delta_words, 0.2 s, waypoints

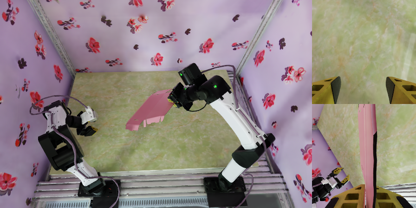R 72 650 446, -49 81 32, 67 59 -46, 2. L -314 857 429, 60 77 24, 36 0 -93, 55. Camera 986, 1 84 55, 100 -1 0

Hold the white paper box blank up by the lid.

R left 8 down 8 near 2 ccw 3 tipleft 1 close 2 L tipaway 0 open 1
